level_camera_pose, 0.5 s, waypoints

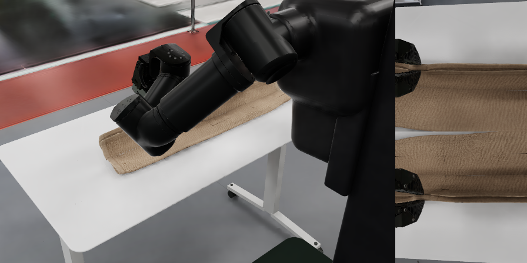R 193 703 1504, -26 91 31, -58 -40 71, 9. L -184 705 1199, -26 91 31, 58 40 -71, 9. Camera 807, 0 53 85, 100 0 0
R548676626474591531442460571009 L454676550474591531558540429009

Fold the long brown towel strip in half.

R561681611461578549450438560000 L467681536461578548550562440000
